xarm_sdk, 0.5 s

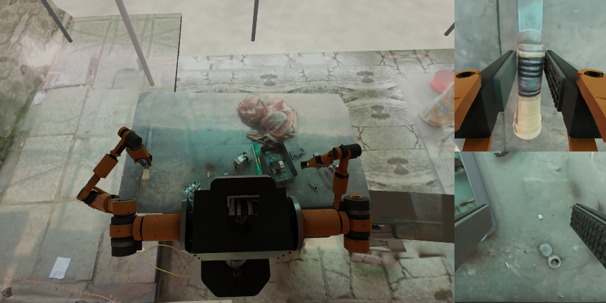R 365 -399 96, 24 2 -97, 0 -100 -2, 72. L 431 482 51, -2 -2 -100, 6 -100 2, 27. Camera -156 39 1322, 46 0 -89, -3 -100 -1
right.set_servo_cartesian([365.2, -399.1, 96.0, -178.8, -13.9, -0.1])
right.set_gripper_position(846)
left.set_servo_cartesian([430.8, 482.0, 50.6, 178.9, 1.2, 3.4])
left.set_gripper_position(317)

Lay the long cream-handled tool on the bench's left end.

right.set_servo_cartesian([365.2, -399.1, 96.0, -178.7, -14.0, -0.1])
right.set_gripper_position(839)
left.set_servo_cartesian([416.2, 506.3, 53.1, 180.4, 0.6, 0.4])
left.set_gripper_position(0)
